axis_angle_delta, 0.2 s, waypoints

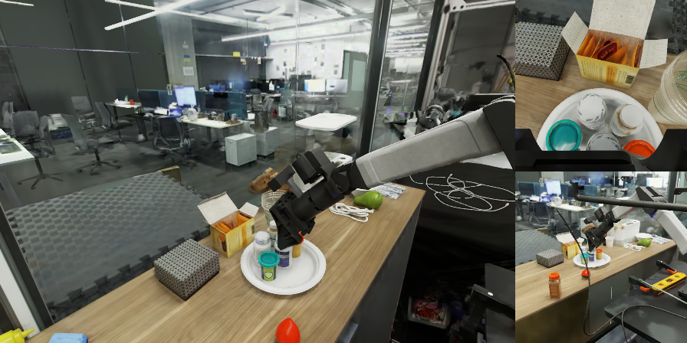R 600 -14 81, 69 18 -70, 25 -97 -1, 49. Camera 300 416 472, 63 -69 -36, -75 -66 -2

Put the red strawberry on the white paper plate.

position: -2.1 1.2 6.1; rotation: -0.24 -0.96 -0.13 1.9; gripper: 7.2
